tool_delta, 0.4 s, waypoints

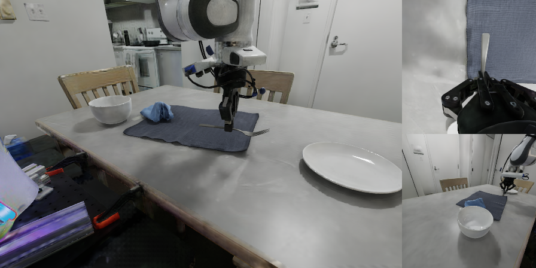R 74 232 511, -1 100 0, 37 1 93, 9. Camera 299, -1 45 89, 100 2 0

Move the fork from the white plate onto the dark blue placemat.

R569517502500500501491
